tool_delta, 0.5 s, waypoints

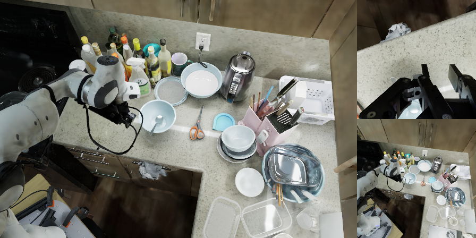R -244 1015 511, -2 98 -20, -86 9 51, 34. Camera 1223, -1 89 46, 100 1 0

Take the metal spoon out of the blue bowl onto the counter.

R365445537496513476501
